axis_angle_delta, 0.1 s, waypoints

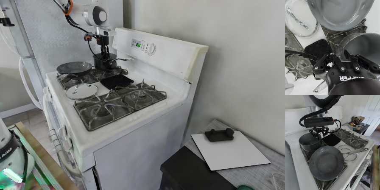R 617 241 134, -3 0 -100, 61 80 -2, 41. Camera 52 -494 445, 69 50 -53, 61 -79 4

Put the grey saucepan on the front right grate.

position: 0.6 0.0 -0.2; rotation: 0.04 -0.99 -0.09 1.1; gripper: 0.2
